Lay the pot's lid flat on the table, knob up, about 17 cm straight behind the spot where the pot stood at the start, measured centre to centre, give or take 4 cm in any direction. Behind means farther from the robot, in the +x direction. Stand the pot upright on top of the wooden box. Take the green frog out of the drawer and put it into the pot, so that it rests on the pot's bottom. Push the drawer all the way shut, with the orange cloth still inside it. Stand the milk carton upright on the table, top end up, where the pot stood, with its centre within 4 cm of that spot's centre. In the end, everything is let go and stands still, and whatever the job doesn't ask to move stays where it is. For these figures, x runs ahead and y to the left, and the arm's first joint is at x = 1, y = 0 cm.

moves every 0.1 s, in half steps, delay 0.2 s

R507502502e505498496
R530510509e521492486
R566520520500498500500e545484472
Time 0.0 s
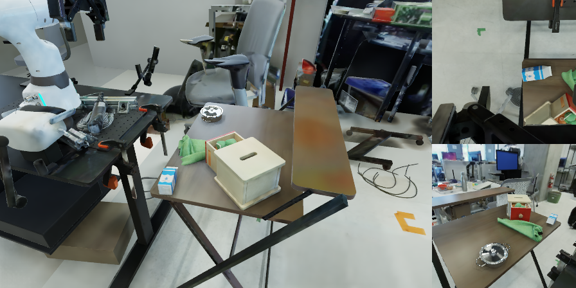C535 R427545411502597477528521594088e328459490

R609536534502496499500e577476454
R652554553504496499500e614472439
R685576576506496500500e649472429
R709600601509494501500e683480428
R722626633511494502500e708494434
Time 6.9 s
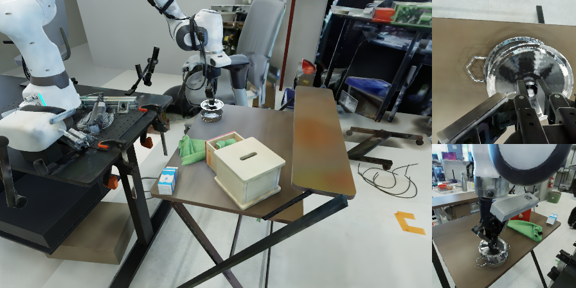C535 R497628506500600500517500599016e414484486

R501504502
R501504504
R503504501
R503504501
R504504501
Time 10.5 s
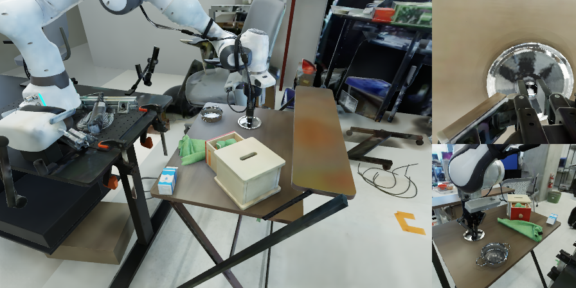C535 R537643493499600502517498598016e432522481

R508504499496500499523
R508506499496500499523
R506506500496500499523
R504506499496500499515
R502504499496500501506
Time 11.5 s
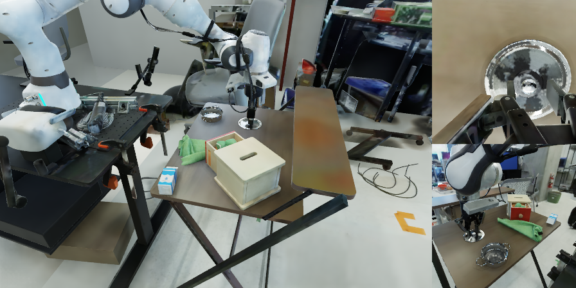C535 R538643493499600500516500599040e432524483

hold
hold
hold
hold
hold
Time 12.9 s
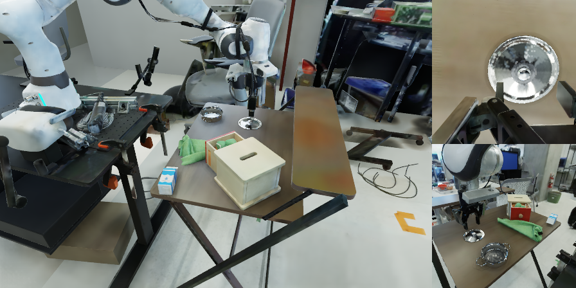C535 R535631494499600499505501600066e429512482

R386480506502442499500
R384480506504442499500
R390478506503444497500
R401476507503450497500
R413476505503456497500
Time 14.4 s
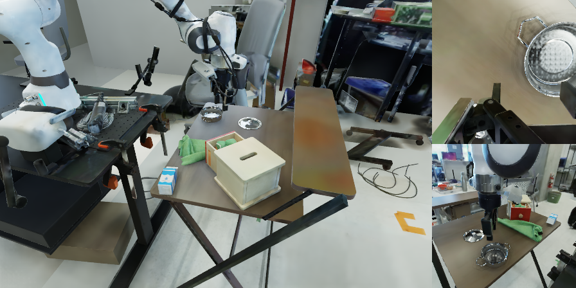C535 R506629497497600499452499587066e418490477

R484484501502490495500
R487484500502492495500
R490486501502492493500
R492486501502492493500
R492486501502494495500
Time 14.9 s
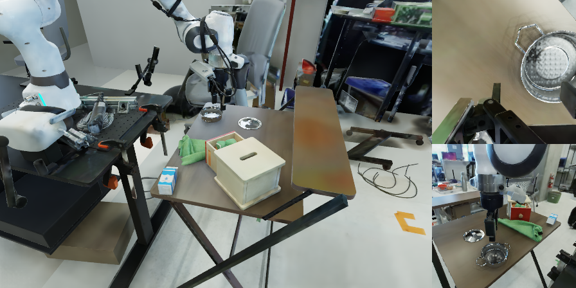C535 R504629497497600499449499586066e417488476

R491488499501494497500
R493490498
R497494499
hold
hold
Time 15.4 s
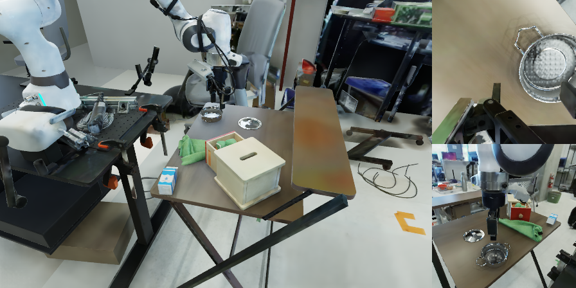C535 R503627497499600500446500584066e416487475

R503504501
R503504501
R503504501
R503504501
R503504501
R503504501
R503504501
R503504501
R502532495
R501562491
R502568489
R505574490
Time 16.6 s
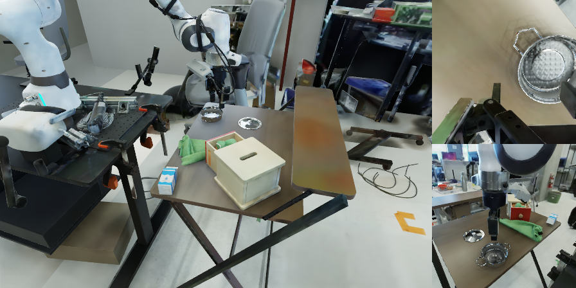C535 R502630496499600500446499584066e417488475

R511572494
R514556497
R515542499
R515524499
R515512499
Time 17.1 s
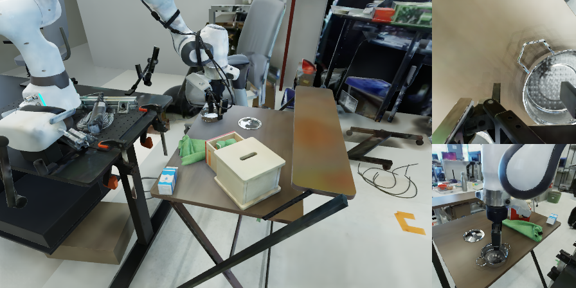C535 R501641496498600501446498584066e420494474

R515504499
R514502497
R512502498497504497460
R509502497497504497460
R508504499497502499460
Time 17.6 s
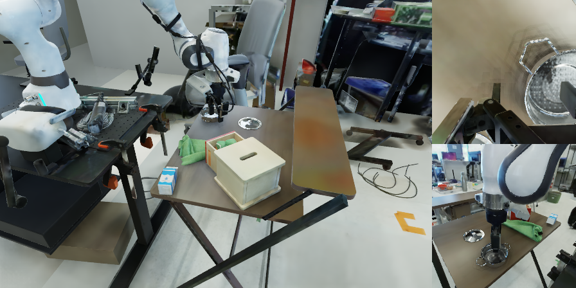C535 R502642495499600501446499584058e421495475

R504502501497502499460
R504502501500502500460
R502502499500502500465
R499500498500500500475
R499500498500500500484
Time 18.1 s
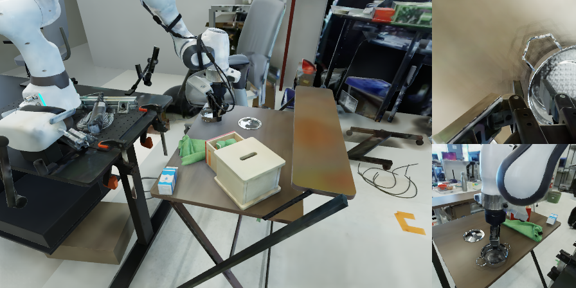C535 R503642496500600500447500585016e422496475

R497500499500500500492
R497500499500500500492
R497500499500500500492
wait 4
R497466499
R497430499
R496386499
R489350499
R481326500
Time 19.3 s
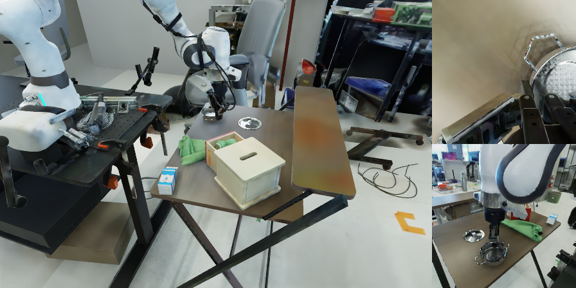C535 R505638495502600500447501585007e420493475

R475362500502500506492
R469364502503500508492
R468410505505498507492
R468444507506498506492
R471470508506496506492
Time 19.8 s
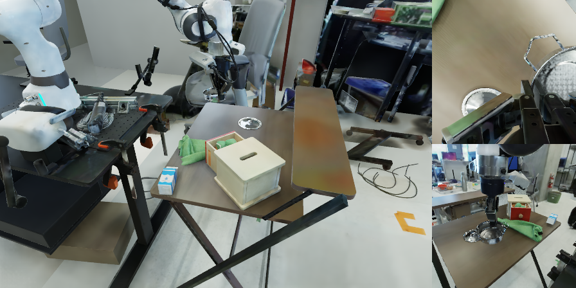C535 R506615495502600498448503585007e412482475

R473484507506496506492
R477488508506496506492
R480486509506498506492
R485484505504498505493
R489484504
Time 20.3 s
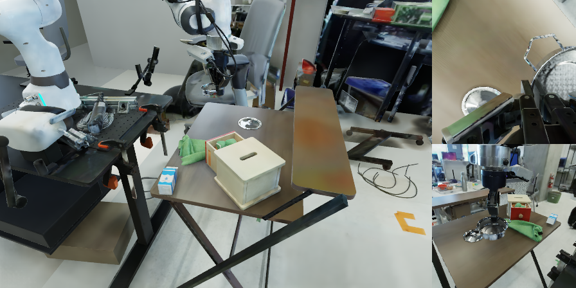C535 R504613495500600499447501585007e409479475

R494488500
R496494501
hold
R500504500
R502506499
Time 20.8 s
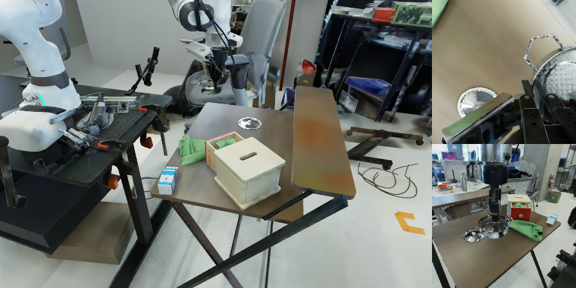C535 R503610495499600500446500584007e407478475

R504504499
R504504499
R504504501
R504504501
R504504501
R504504501
R513502487500506500493e505506496
R534500452502518499493e514516485
R566496397502540499493e525530468
R594492332502562499493e537548449
R611492271501580502493e549568432
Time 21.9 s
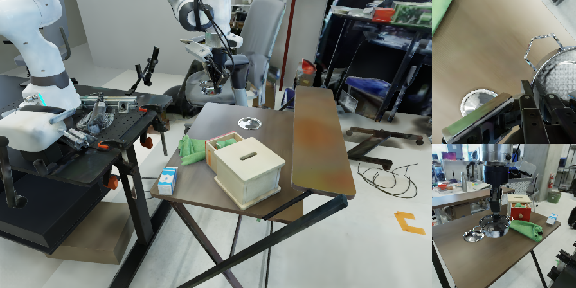C535 R506610487500600500455500589007e409480471

R612494224501594502493e554584418
R584502297503570501493e546572438
R572502285503574501493e544582432
R555500274503580503493e542590431
R541492240501590502493e536600422
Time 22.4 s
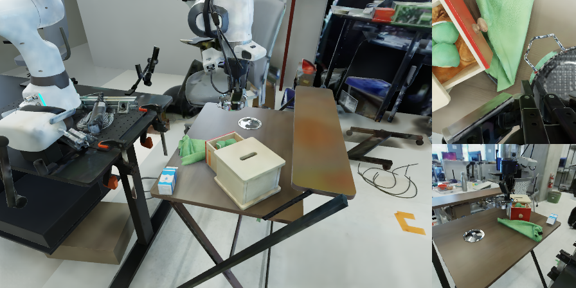C535 R519607446501600500497500600007e412487460

R524488227501588502493e531604417
R509490249500580500493e523600420
R502496303500566500493e518592437
R505500373500546500493e517574458
R516506442500528500493e517554481
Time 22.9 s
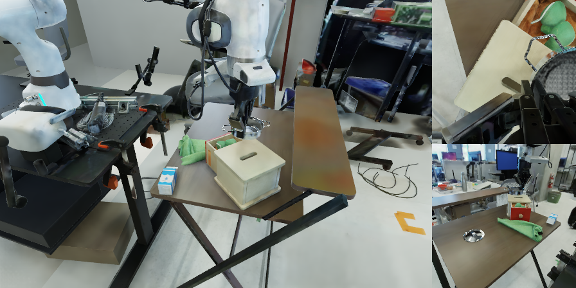C535 R518603395500600500549500587007e415499447

R520506485500514500493
R521506505499508503493
R515504507499506503493
R513502506
R509502501
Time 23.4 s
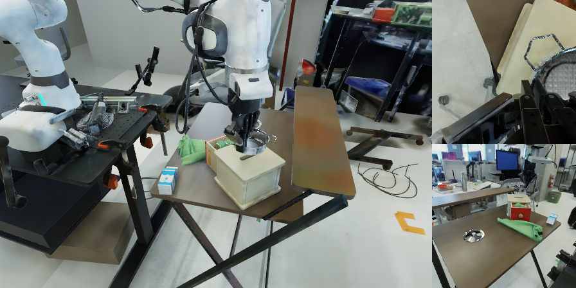C535 R519604390501600501556499583007e416505443

R506502500
R503504497
R501502497
hold
hold
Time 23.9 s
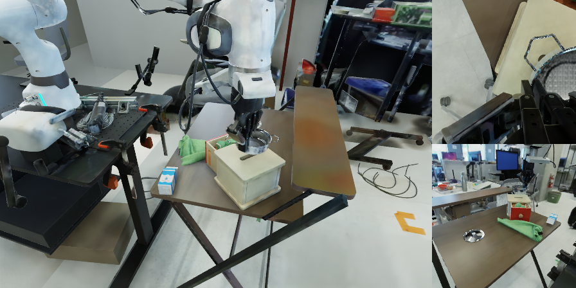C535 R520604390500600500557500582007e417506444

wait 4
R499516503
R499528503
R499538503
R501540502
R504536501
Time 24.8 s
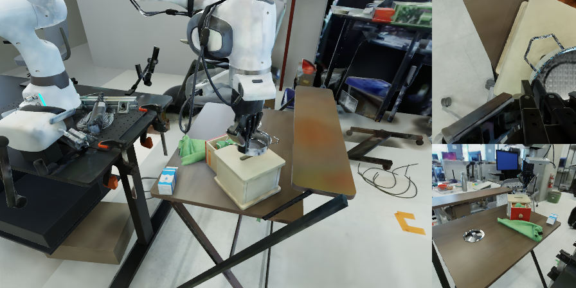C535 R520606390499600501557500582007e418508444

R508530497
R509526497
R511524494
R511522494
R511522494
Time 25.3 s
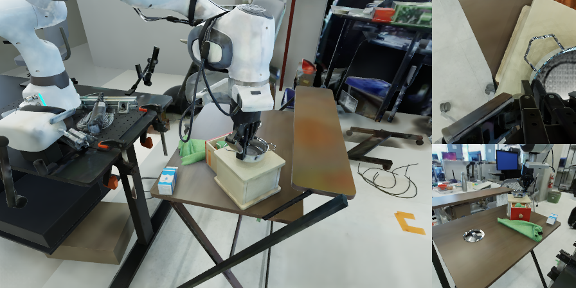C535 R519612391498600501557500582007e418510443

R511516494
R511510494
R511506494
R511506494
R511506494498500494530
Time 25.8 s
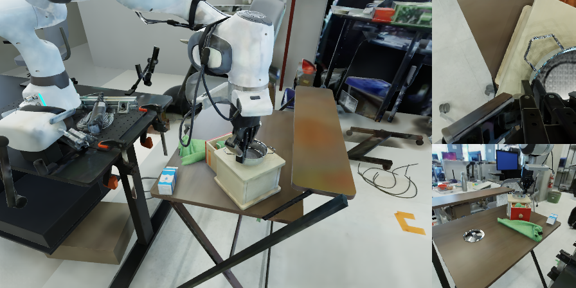C535 R519614391498600501557500582007e419511443

R511506494498500494530
R507506495499500496529
R504504499499500498520
R500504500500500500511
hold
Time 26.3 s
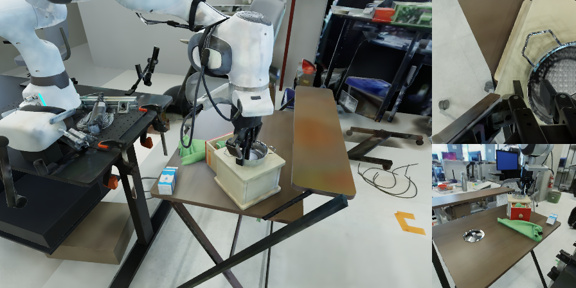C535 R520614390500600500557500582036e419511443

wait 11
R500470500
R500440500
R490430527500500500538
R477428557501502502538
R472444565501502504535
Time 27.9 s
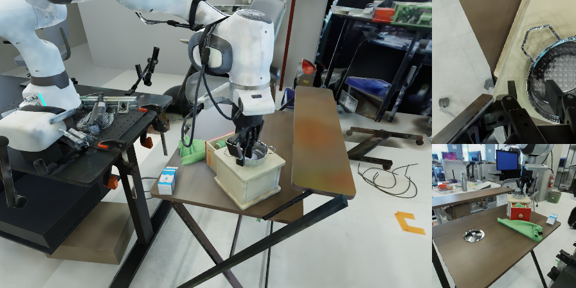C535 R522609390502600499558500582044e418508444

R460464588502504506526
R455482596501504504517
R452494595501504502508
R449498598
R449496596
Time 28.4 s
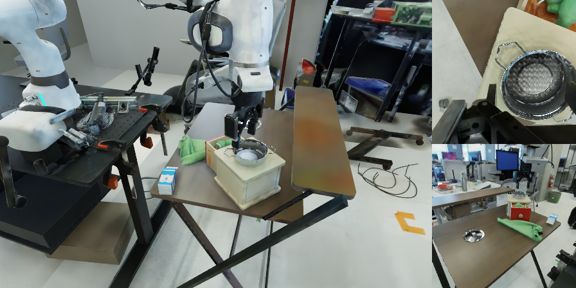C535 R520605402501600500559500581075e416500448

R450492589501502502500
R455488571
R459492559
R464496548
R466502543
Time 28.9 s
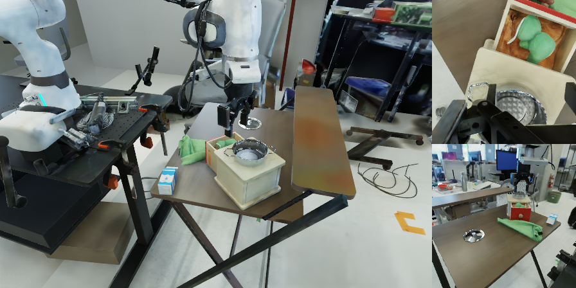C535 R516606416500600500560500580075e414492454

R471502540
R474502536500502500500
R478498533
R479498531
R479496531
